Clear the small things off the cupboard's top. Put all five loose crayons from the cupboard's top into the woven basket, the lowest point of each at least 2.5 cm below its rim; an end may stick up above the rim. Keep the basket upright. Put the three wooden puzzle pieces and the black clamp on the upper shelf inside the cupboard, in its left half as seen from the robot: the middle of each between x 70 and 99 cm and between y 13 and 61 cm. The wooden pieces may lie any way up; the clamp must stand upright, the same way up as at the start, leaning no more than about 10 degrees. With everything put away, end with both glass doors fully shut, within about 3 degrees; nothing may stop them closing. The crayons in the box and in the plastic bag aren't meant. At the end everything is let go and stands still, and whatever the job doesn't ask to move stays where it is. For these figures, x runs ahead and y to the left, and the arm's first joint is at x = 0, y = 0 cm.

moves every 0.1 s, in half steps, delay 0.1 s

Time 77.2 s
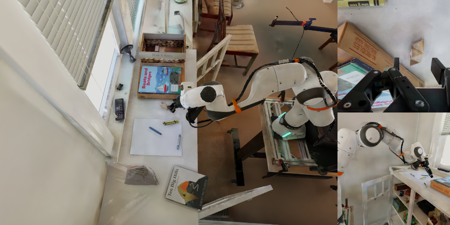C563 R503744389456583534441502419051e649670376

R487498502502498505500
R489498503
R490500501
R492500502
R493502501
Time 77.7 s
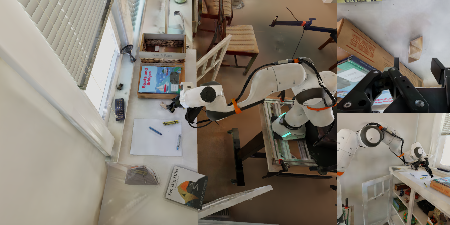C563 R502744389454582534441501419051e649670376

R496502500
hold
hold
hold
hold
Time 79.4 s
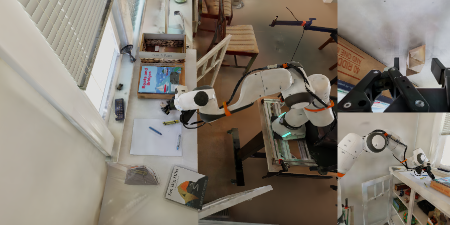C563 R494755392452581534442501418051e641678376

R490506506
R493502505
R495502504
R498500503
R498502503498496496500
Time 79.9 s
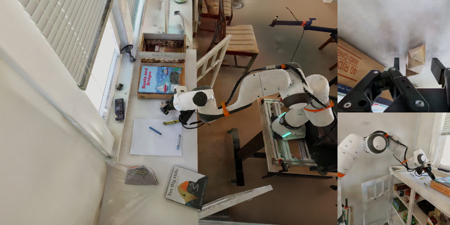C563 R493756393452581534442501418051e640679377

hold
hold
R500502496
R501502494
R501502494
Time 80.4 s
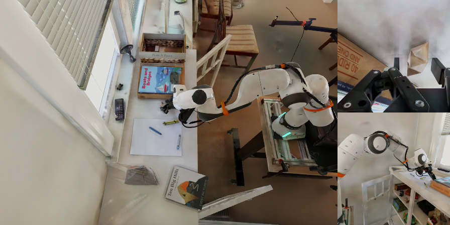C563 R493756393452582533444501417051e640679377

hold
hold
hold
R502500504
R502500504
hold
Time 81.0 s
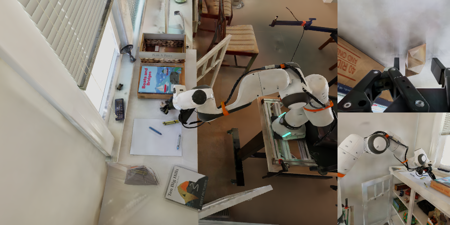C563 R493756393452582532444500417051e640679377

hold
hold
hold
R503500499500500500460
R503498499500500500460
R503498499500500500460
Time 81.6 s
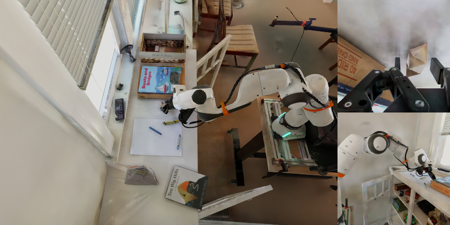C563 R493756393453582533444501417038e640679377

R503498499500500500462
R503498499500500500472
R503498499500500500479
R503498499500500500479
R503488499500500500479
R504476498
R521450491
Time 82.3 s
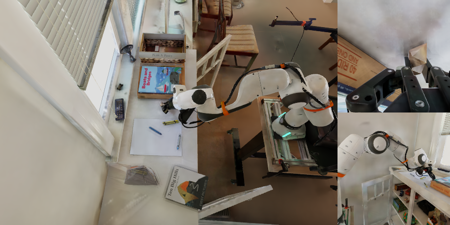C563 R493756393452582533444500417021e641678377

R537426484498498499490
R585430468493492496490
R630444454488486493490
R671464445484484491490
R697476441483482493490
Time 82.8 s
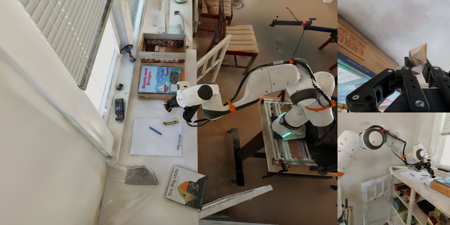C563 R502745388453584528447498415021e650670378

R706482437482480495490
R710486438481480496490
R709496435479478497490
R704502432479478497490
R692526425476476498490
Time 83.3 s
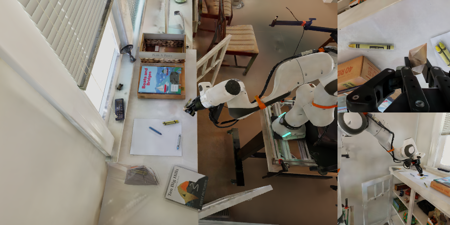C563 R533742376456589513457492410021e674655380

R678546417476474498490
R644580412479476504490
R615604411485478510490
R574628413488480514490
R545642417490482513490
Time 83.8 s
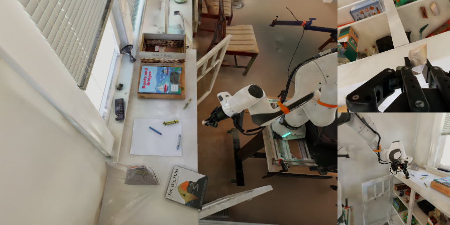C563 R558755358456590496472482406021e688651380

R514648423492484514490
R489654427493486512490
R469658429493486512490
R458662428491486511490
R444664432490486513490
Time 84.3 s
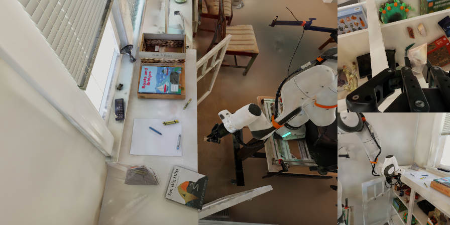C563 R560783345453587488483477404021e672657375

R432662434490484513490
R416662445497490517490
R404662455507494520490
R387656473518500524490
R375650482525506528490
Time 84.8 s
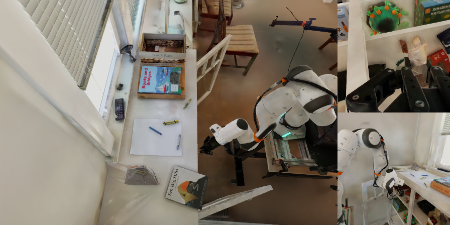C563 R550812337449585486489477403021e648677362

R360638496531508531490
R348628508532508532490
R347614519531506534490
R349604523531504534490
R366590521527502529490
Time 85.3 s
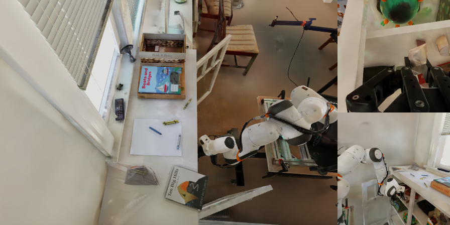C563 R530836339438578505483493402021e639707339

R383578512524500523490
R403562500515498518490
R418546495506498513490
R435530493501498510490
R447518495501498507490
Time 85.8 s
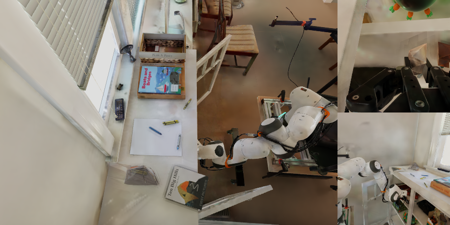C563 R516849342432573513483502401021e638731333

R460508498499500506490
R467502497499500506490
R476498498497502505490
R481498496
R485496498
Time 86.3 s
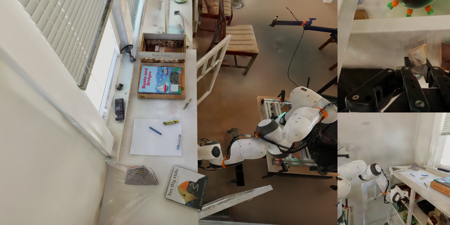C563 R512851342432572513484502401021e637737334

R487494499
R488494500
R488494500
R491496500
R494498499
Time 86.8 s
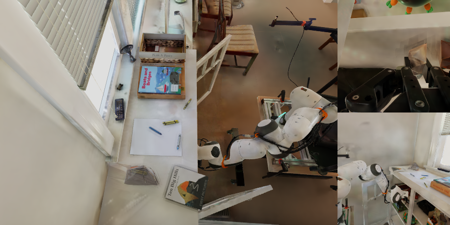C563 R511850342431571513483501401021e637737334

hold
hold
hold
hold
R503498499502498501516
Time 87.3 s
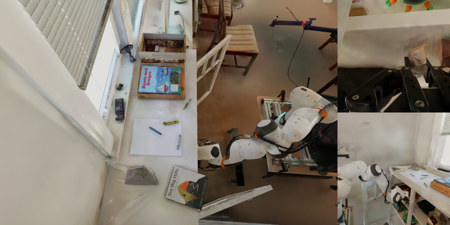C563 R511851342431571513483500402021e637738334

R503498499502498501516
R503498499502498501516
R503498499500498500509
hold
hold
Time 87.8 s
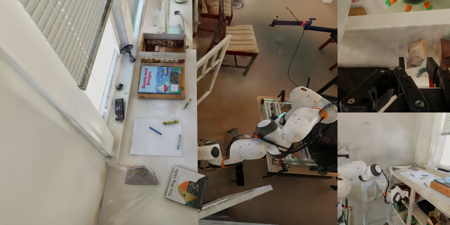C563 R511851341430571513483501401037e637738334

hold
R510490499
R519482499
R544458495
R570436489
R607418482488508481500
R639410478474514465500
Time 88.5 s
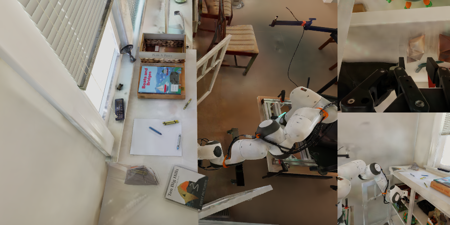C563 R515846341429569512483500401037e638729334

R661404476461520451500
R674398477452524438500
R675380484448524434500
R670360488446522433500
R653334502454526439500
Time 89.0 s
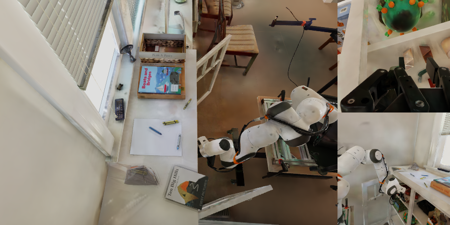C563 R538832336454589500463481409037e641696345

R638318512462530446500
R621310518471536454500
R610312517478546458500
R594314517482548462500
R580314520487548465500
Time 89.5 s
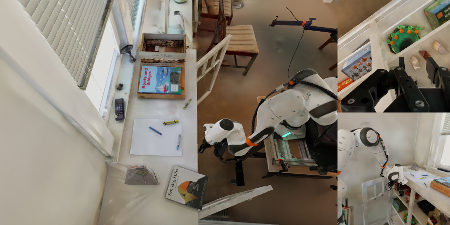C563 R554800339479597490438479424037e657667363

R564316529489550466500
R551318540489550466500
R526322559489552466500
R504328569488554464500
R481354579502560471500
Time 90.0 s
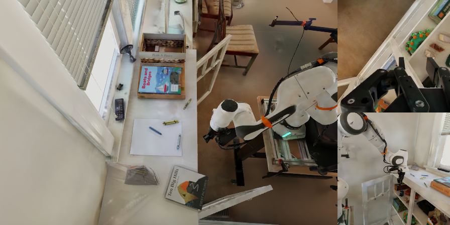C563 R561768347495599487415489448037e672656372

R464380583516564479500
R450410584531566486500
R442432582538568489500
R427450588544568491500
R416462595546570492500
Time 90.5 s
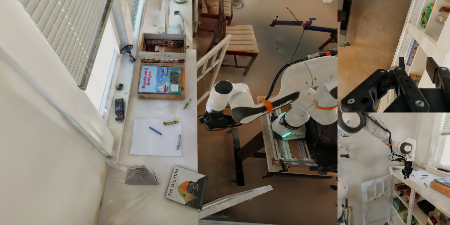C563 R554750365500600503401501486037e670658373

R402474603547570490500
R394482610549570491500
R392488605546564492500
R395492597543558492500
R413494572536546493500
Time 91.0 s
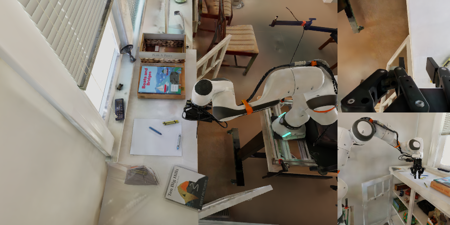C563 R540746386511596527404503529037e653669367

R426494553528536495500
R445494528519524495500
R460492514513516498500
R472492500505510498500
R482492495503508499500
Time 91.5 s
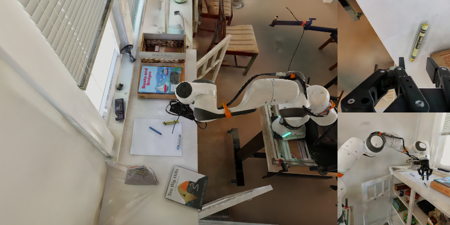C563 R530746396518590539410499544037e638684366

R491494488499506497500
R494496485
R495498484
R497500485
R498500483494502499500
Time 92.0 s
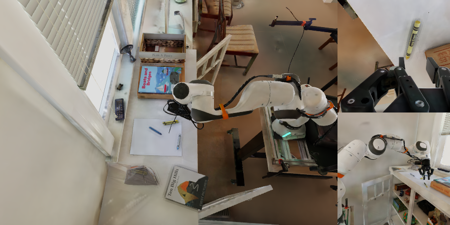C563 R529745397519589541411498546037e635688366

R498502483494502499500
R500502488
R499500493
hold
hold
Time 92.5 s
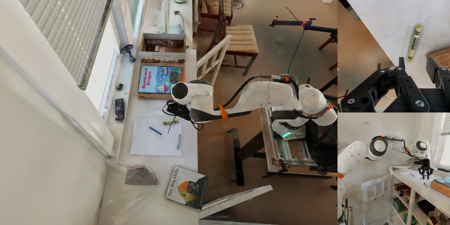C563 R529745395520590538411500546037e634689367

hold
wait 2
R502512504
R502522508
R505540516
R504554521
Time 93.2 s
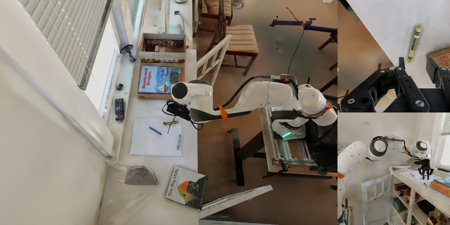C563 R529747395521590538412501547037e634690367

R503556523
R504552521
R507540516
R507532511
R508520507
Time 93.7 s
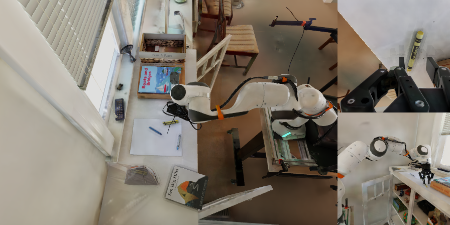C563 R530755399522590538412501547037e634690367

R507512504
R509506500
R507502499
R508500498
R508500498
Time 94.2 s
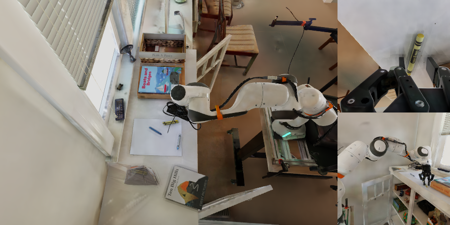C563 R530757400522590538412501547037e634689367

R508500498
R508500498
R512502500
R516506504
R517514510
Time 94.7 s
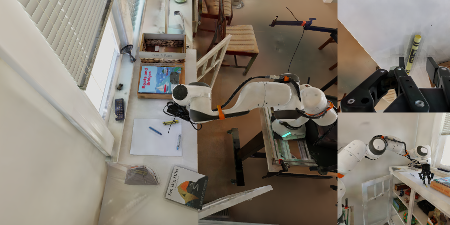C563 R529755398518591537411499546037e636687366

R514516512
R506514513
R502508508
R498500503
R496498500
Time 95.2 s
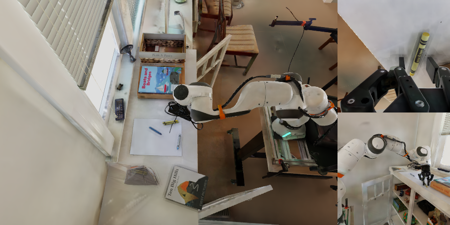C563 R531757399520591537411500546037e637686366

R496498500
R496498500
R496498500
R496498500
R496500500
R496500500
R496500500
R496500500
R496500500
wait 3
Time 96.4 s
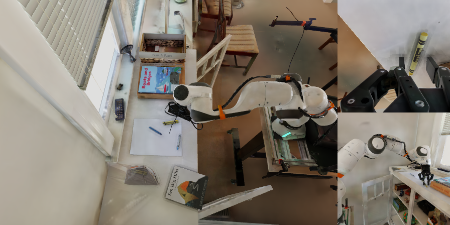C563 R531757399519590538411499546037e637686366

hold
hold
R502498504500500500463
R503498502500500500463
R504498500498500499466
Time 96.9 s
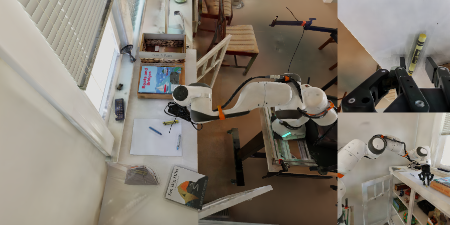C563 R530757399519590538411499546025e636686366

R504500500498500499476
R504500500498500499485
R504500498498500499493
R504500498498500499493
R505500496498498499493
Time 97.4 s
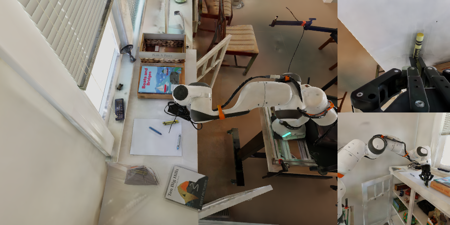C563 R530757400519590538411499546007e636686366

R504500498
R504500498
R504500498
R504500498
R504500498
R504500498
R504500498
R504500498
R504500498
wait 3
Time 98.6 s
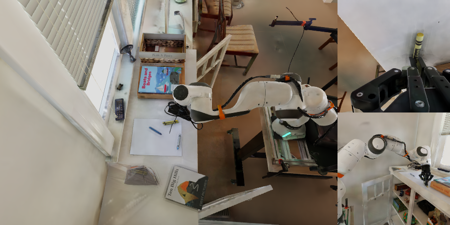C563 R531757399520590538411500546007e637686366

hold
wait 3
R497488501
R499476502
R495442509501500503493
R494410515501500507493
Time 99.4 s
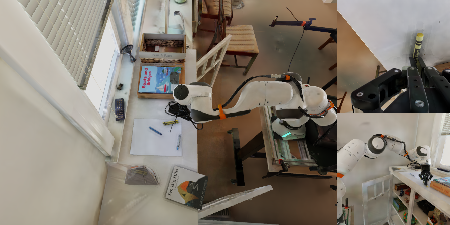C563 R531755399519591537411500546007e638684367

R486370533500500516493
R479342550501500523493
R474328566502500529493
R472326574500500532493
R462344596502498533493
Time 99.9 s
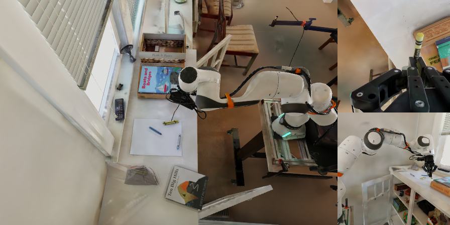C563 R528729406506593536412488546007e642678371

R449364614503498536493
R435398638504498541493
R427426654507498545493
R423458663506496547493
R427480665504496546493
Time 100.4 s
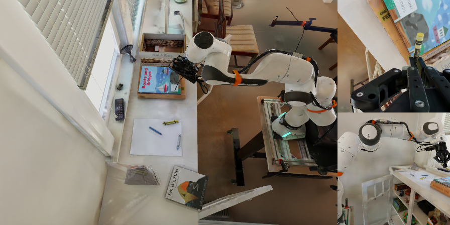C563 R519708432482591538418465544007e646673379

R432500664503496543493
R435508663502496540493
R435512663502496540493
R430514665505496540493
R424518666505496540493
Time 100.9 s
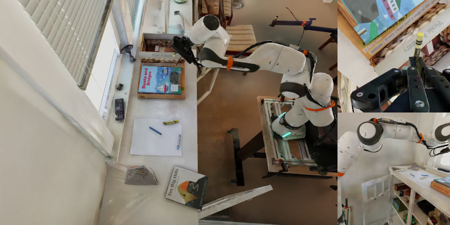C563 R510708463459582539429444543007e645674390

R420520669505496540493
R419528663507494541493
R417532658509494542493
R429564621505496524493
R441592584499498506493
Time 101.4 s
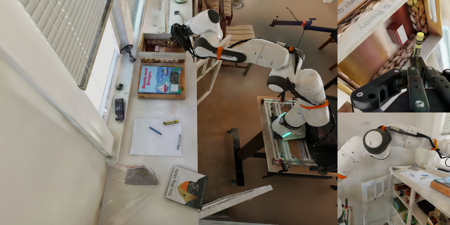C563 R502714492442571539442430541007e639684403

R453610542495498493493
R461620512493496489493
R474616497490496485493
R484610491488498484493
R492592493488498484493
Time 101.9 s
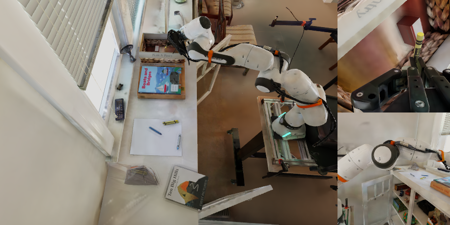C563 R498735496447577536436436543007e634697410

R498578496489500487493
R496558500492500491493
R496546500492500493493
R493532501493502496493
R493526501495502497493
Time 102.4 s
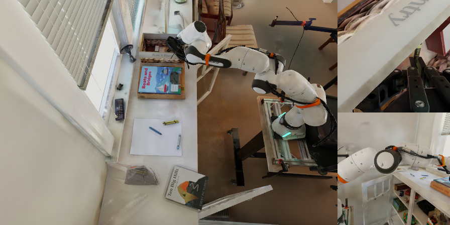C563 R500745495453582533431443545007e632702412

R492518502
R492516502
R492514502
R492514502
R494514503
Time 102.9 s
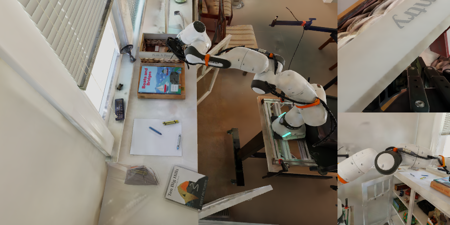C563 R499746495453582532431443545007e632704412

R494514503
R491508504
R486496501
R486484497
R488478493
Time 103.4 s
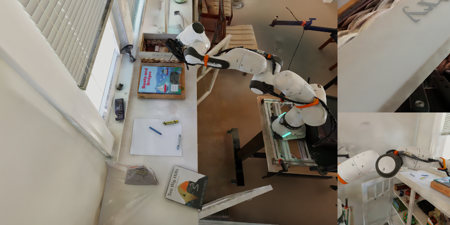C563 R499750496455583531431445547007e631706414

R492482493
R498490496
hold
R503504502
R503504502
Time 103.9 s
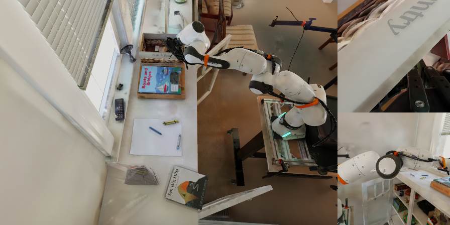C563 R498747495453583531432444547007e631707414

R503504499
hold
R503502499500500500516
R503500499500500500516
R503500499500500500516
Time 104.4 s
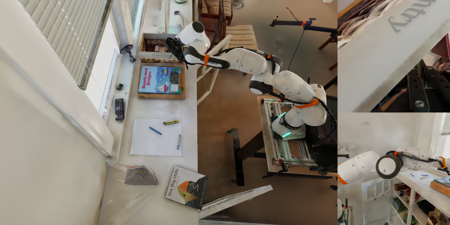C563 R498747496454583531432444547016e631707414

R501500498500500500507
hold
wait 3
R501496498
R501496498
R500496500
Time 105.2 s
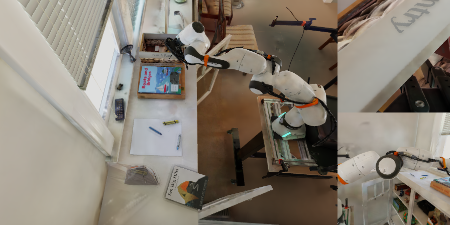C563 R499748495454583531432444547023e631707414

hold
hold
hold
hold
hold
